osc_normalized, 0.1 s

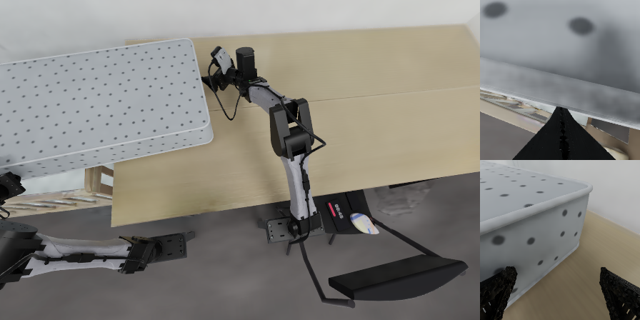R 628 -9 84, 59 73 -35, 78 -63 -1, 94. L 282 645 62, 65 20 -73, 31 -95 1, 0. Camera 53 -5 711, 29 -11 -95, -14 -99 7

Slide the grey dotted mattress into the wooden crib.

[0.000, 0.015, 0.001, -0.003, 0.006, -0.002, -1.00, 0.001, -0.006, 0.006, -0.001, -0.007, -0.004, 1.00]
